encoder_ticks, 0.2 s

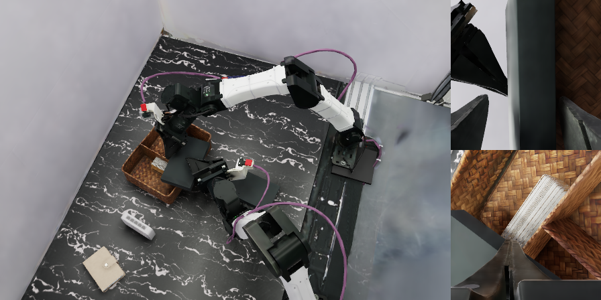R joints 20 132 110 -21 -26 18, 531 -34 111, 49 62 -61, 37 -78 -50, 0. L joints -38 123 55 60 10 85, 441 -28 96, 67 -73 -14, -19 1 -98, 56. Camera 193 420 1166, 14 -44 -89, -95 -31 0
2271,3547,3301,1810,1753,2258,0,1611,3448,2670,2734,2161,3012,56

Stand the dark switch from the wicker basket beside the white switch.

2275,3562,3293,1772,1753,2255,0,1611,3448,2670,2734,2161,3012,56
